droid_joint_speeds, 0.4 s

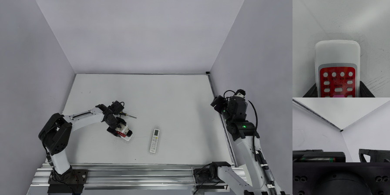R joints 1 54 55 -32 14 33, 314 -434 278, 83 -22 -51, 44 82 36, 86. L joints -40 109 71 -45 20 81, 245 124 44, -13 -33 -94, -85 52 -6, 54. Camera -116 -25 964, 56 -1 -83, -1 -100 0

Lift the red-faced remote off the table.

[-0.10, 0.05, -0.02, 0.17, -0.64, 0.00, 0.11, 0.10, -0.06, 0.07, 0.09, 0.41, -0.30, 0.87]
